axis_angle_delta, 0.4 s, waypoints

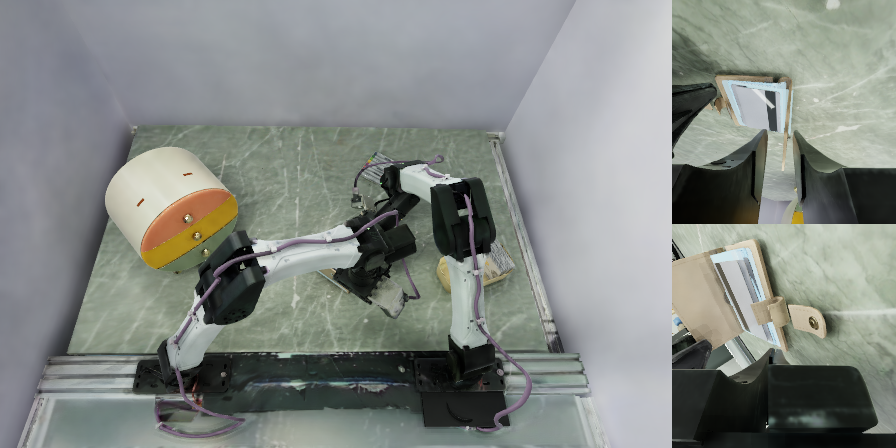R 282 -111 27, -42 62 -67, 35 -56 -75, 0. L 204 -56 75, 8 -5 -100, -80 60 -9, 25. Camera -180 10 948, 52 -4 -85, -1 -100 4

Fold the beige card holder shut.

right position: 0.2 0.3 -1.7; rotation: -0.06 -1.00 -0.06 0.5; gripper: 0.0
left position: 1.0 -0.4 0.2; rotation: 0.27 0.38 -0.88 0.7; gripper: 2.6
